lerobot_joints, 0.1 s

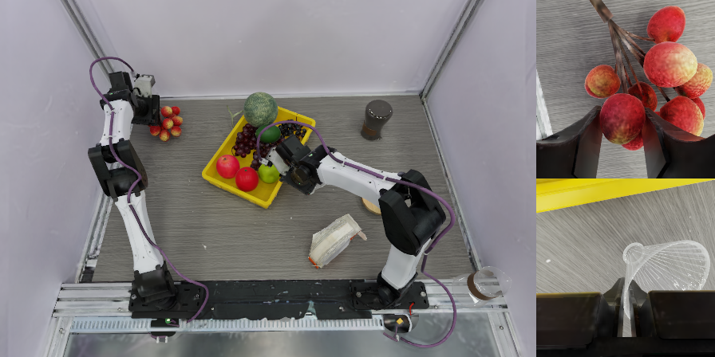R joints 41 101 73 -41 11 -20, 309 -93 83, 38 9 -92, 80 -53 28, 5. L joints 15 144 133 -44 14 17, 587 428 77, 60 -9 -79, -12 -99 2, 33. Camera -170 -1 952, 50 2 -86, 0 -100 -3
{"right_j1.pos": 40.9, "right_j2.pos": 101.4, "right_j3.pos": 73.0, "right_j4.pos": -40.6, "right_j5.pos": 10.6, "right_j6.pos": -19.6, "right_grip.pos": 6, "left_j1.pos": 14.8, "left_j2.pos": 143.9, "left_j3.pos": 133.0, "left_j4.pos": -43.9, "left_j5.pos": 13.9, "left_j6.pos": 16.7, "left_grip.pos": 40}

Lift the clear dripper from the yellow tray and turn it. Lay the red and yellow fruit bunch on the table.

{"right_j1.pos": 34.9, "right_j2.pos": 95.3, "right_j3.pos": 76.6, "right_j4.pos": -40.7, "right_j5.pos": -2.7, "right_j6.pos": -6.0, "right_grip.pos": 0, "left_j1.pos": 11.2, "left_j2.pos": 131.6, "left_j3.pos": 131.0, "left_j4.pos": -49.1, "left_j5.pos": 13.5, "left_j6.pos": 15.8, "left_grip.pos": 31}
